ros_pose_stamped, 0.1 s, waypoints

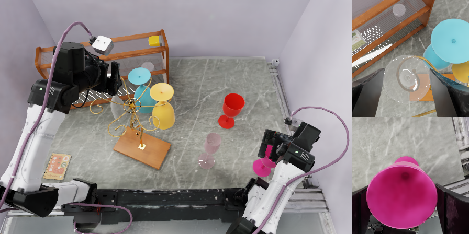R 133 -382 141, 54 -19 -82, -33 -94 1, 89. L 316 193 354, 79 -35 -51, -42 -91 -2, 71. Camera -189 -3 949, 51 -2 -86, -1 -100 2
right_pose: {position: {x: 0.1333, y: -0.3820, z: 0.1411}, orientation: {x: 0.940, y: -0.158, z: 0.297, w: 0.053}}
right_gripper: {position: 0.0892}
left_pose: {position: {x: 0.3159, y: 0.1934, z: 0.3535}, orientation: {x: 0.847, y: -0.189, z: 0.487, w: 0.099}}
left_gripper: {position: 0.0707}

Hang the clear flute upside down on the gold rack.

right_pose: {position: {x: 0.1333, y: -0.3813, z: 0.1409}, orientation: {x: 0.940, y: -0.161, z: 0.297, w: 0.054}}
right_gripper: {position: 0.0793}
left_pose: {position: {x: 0.3156, y: 0.1937, z: 0.3534}, orientation: {x: 0.850, y: -0.187, z: 0.483, w: 0.100}}
left_gripper: {position: 0.0820}
